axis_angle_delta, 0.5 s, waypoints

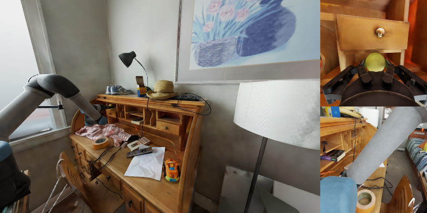R 701 322 281, 97 21 -11, -21 98 0, 61. Camera 93 -732 509, 84 50 -21, 51 -86 0

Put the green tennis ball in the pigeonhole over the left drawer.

position: 3.6 0.5 0.1; rotation: -0.33 0.09 -0.94 0.1; gripper: 2.1
